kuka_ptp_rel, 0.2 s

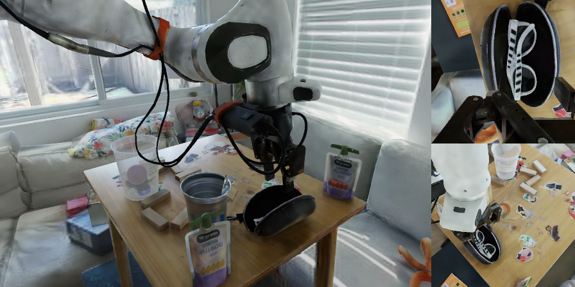R joints 21 4 -37 -109 -3 118 4, 576 -177 99, 7 -11 -99, 31 95 -8, 58. Camera 128 -458 398, 64 66 -38, 71 -70 -3

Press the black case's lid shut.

PTP_REL {A1 -1.26, A2 1.35, A3 0.06, A4 2.29, A5 2.82, A6 -3.43, A7 -5.74}
GRIP(88.0)
